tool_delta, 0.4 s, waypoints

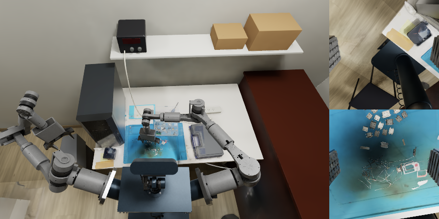R -90 1204 443, 1 100 0, 99 0 -16, 81. L -525 918 335, 3 100 -4, 73 0 68, 81. Camera 1243, 1 86 51, 100 -2 0

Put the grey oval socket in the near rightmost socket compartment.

R497502509500500501461 L500500500500500500500
